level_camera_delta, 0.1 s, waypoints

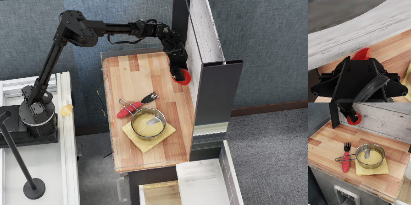R 82 1105 844, 36 90 -23, -26 -14 -96, 30. Camera 1176, 0 83 56, 100 0 0

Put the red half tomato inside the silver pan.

R499493502503498499470
